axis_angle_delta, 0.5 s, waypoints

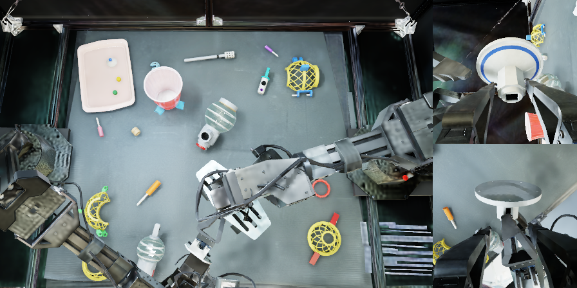R -142 -41 230, -1 1 -100, -76 -65 0, 42. L -143 -38 175, 80 -60 0, 0 -1 -100, 31. Camera -207 -15 934, 27 -1 -96, 0 -100 1

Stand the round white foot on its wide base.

right position: 0.0 0.0 0.1; rotation: 0.28 0.63 0.73 0.1; gripper: 4.1
left position: -1.2 -0.1 -3.3; rotation: 0.87 0.04 -0.49 31.2; gripper: 0.0
